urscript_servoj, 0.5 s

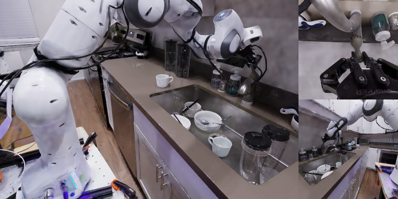R joints -9 40 0 -83 -12 171 13, 883 -123 223, 72 -14 -68, 17 99 -2, 26. Camera -16 -494 471, 52 72 -46, 81 -59 -2
servoj([-0.1485, 0.6907, -0.0015, -1.4465, -0.2081, 2.9800, 0.2231])
rq_move(179)

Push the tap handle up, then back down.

servoj([-0.1782, 0.8375, 0.0444, -1.1885, -0.1796, 2.9143, 0.1811])
rq_move(254)
